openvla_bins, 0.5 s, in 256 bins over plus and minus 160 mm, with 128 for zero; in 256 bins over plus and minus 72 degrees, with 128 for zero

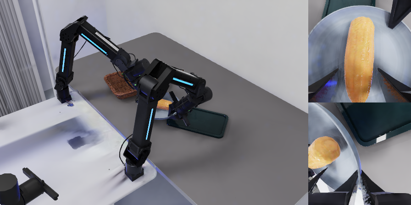R 70 62 1344, -48 43 77, 45 87 -20, 4. L -9 -1 1414, 53 74 41, -26 60 -75, 63. Camera 975, 0 -78 -63

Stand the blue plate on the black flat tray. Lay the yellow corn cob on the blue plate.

128 128 128 128 128 128 0 116 102 112 128 128 128 199
